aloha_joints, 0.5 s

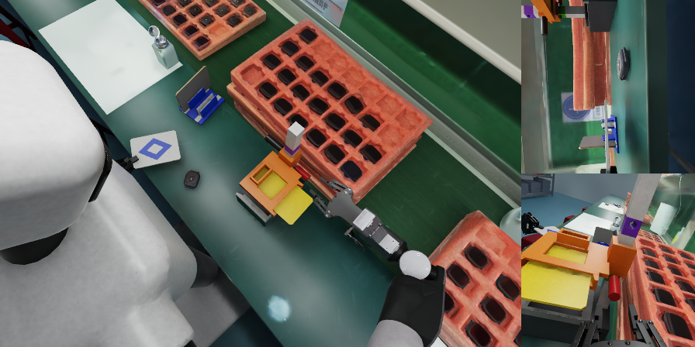R joints 47 53 -78 -65 61 -44 71, 394 -130 155, -5 99 -16, 96 9 26, 32. L joints 68 14 -5 -85 82 -7 68, 89 296 47, 100 -8 -6, -6 1 -100, 4. Camera 142 -195 851, 23 26 -94, 75 -66 0
[1.186, 0.236, -0.094, -1.489, 1.432, -0.127, 1.186, 0.06, 0.828, 0.928, -1.361, -1.132, 1.063, -0.771, 1.244, 0.45]

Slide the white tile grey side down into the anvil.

[0.918, 0.631, -0.044, -1.578, 1.562, -0.422, 1.050, 0.00, 0.828, 0.928, -1.361, -1.132, 1.063, -0.771, 1.244, 0.46]
